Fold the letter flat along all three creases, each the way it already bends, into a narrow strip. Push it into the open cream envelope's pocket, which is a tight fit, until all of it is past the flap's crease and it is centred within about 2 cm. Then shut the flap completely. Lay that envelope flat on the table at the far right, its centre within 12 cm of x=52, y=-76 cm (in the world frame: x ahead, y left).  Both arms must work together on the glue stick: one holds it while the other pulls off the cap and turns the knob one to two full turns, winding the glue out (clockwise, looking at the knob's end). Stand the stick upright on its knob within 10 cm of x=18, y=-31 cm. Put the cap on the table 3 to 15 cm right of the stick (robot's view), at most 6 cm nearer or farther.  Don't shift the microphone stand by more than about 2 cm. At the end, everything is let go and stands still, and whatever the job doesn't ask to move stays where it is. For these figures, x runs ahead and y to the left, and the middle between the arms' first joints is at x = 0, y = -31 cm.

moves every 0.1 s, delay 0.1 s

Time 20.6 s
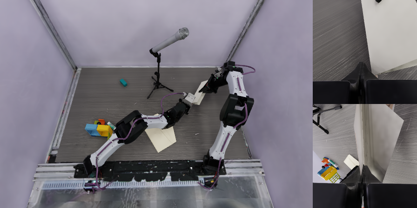C559 R573711400448581528570559461001 L558727389559518579580502440000

R495498500 L486494499501507496500
R503501499 L490483502503504495500
R508502499 L494477503503502495500
R509503499501500497500 L501475499504502495500
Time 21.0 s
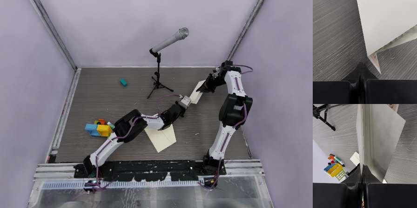C559 R569709400444578528567562460001 L554734388562522575577502436000

R508503499501500497500 L505476496503502495500
R506503499500500497500 L511478492503502496500
R506503499 L517478490503502496500
R506503499 L522476487503502496500
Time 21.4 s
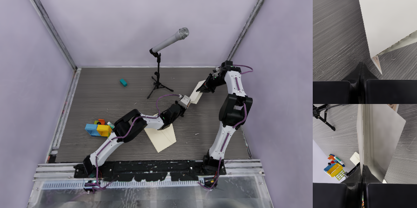C559 R569709400445578528567562460001 L555733388562521575577502436000

R505502499 L525476485502501497500
R504501499 L522480485
L518485488
L513489491500500500500
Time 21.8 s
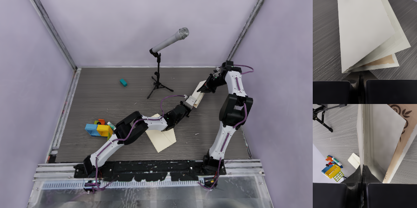C559 R570710400446580528569561460001 L563725384565517574575501434000

L511489494
L506494496
R498500499 L504497497
L502499497
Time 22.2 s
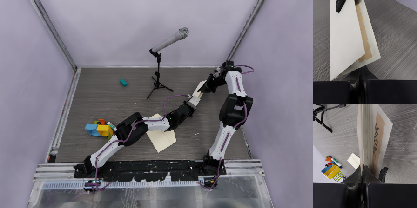C559 R571710400447580528569560460001 L566722382565516574575501434000

L501501498
L501501498
L502500498
L502500498
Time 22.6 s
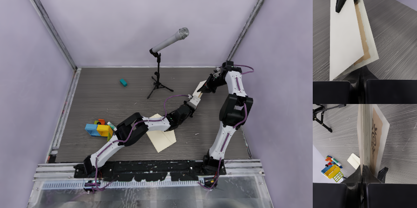C559 R571710400447580528569560460001 L566722382564516575576501434000

L502500498
hold
hold
hold
